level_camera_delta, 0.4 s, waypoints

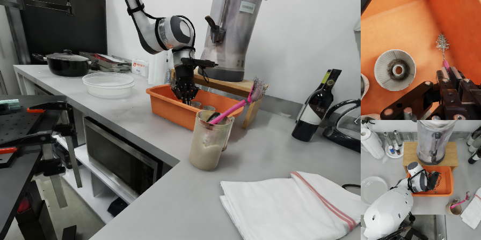R 60 226 619, 21 90 -38, -85 -3 -53, 9. Camera 299, 6 42 91, 99 -14 0

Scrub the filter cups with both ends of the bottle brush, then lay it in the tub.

R502500496499498502491
